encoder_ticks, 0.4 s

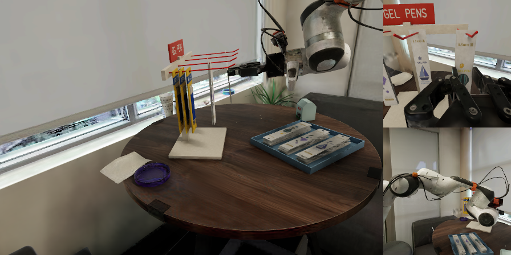R joints -9 24 -8 -95 111 128 58, 823 -75 207, 84 53 -10, 53 -85 -3, 32. Camera 302 626 386, 67 -63 -39, -71 -70 -9
1947,2326,1962,963,3307,3502,2710,32

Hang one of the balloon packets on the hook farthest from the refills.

1936,2388,1983,1023,3369,3462,2655,0
